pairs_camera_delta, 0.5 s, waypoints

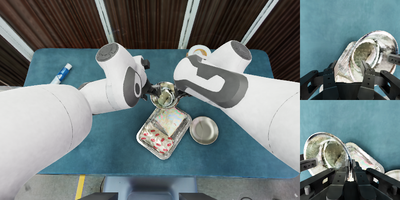R 126 -20 739, -35 34 87, 94 13 32, 6. L 5 -15 741, 36 34 87, 93 -14 -33, 46. Camera 834, -1 -37 -93

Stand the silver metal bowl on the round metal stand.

R: position x=-3 y=+1 z=+1 rotation rx=-0.1 ry=-0.2 rz=-0.4 grip=-6 | L: position x=-31 y=-18 z=-45 rotation rx=+0.0 ry=-0.2 rz=-0.5 grip=+4
